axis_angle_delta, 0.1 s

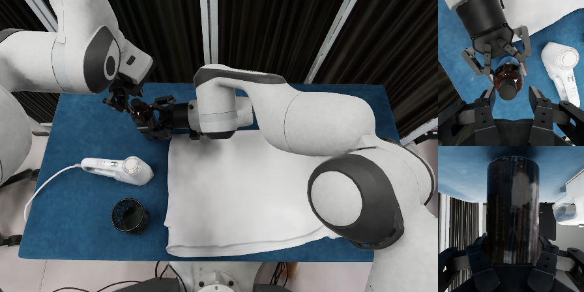R 564 248 111, -1 97 -25, -100 -1 0, 60. L 558 246 231, 0 0 -100, -93 36 0, 46. Camera 191 -2 857, 37 2 -93, 6 -100 0

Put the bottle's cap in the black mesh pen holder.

right rotation: 0.05 0.85 -0.52 0.1; gripper: 2.1
left position: 0.6 0.0 -1.5; rotation: 0.65 0.72 -0.24 0.1; gripper: 4.6
